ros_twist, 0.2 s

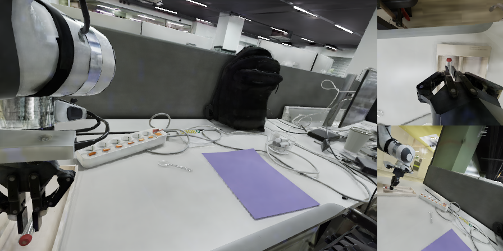R 377 409 54, -20 2 -98, 7 100 0, 15. Camera 77 324 361, 80 -48 -36, -45 -88 18

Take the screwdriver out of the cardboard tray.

twist: {linear: {x: 0.047, y: -0.269, z: 0.013}, angular: {x: -0.01, y: -0.18, z: 0.00}}
gripper: {position: 0.000}
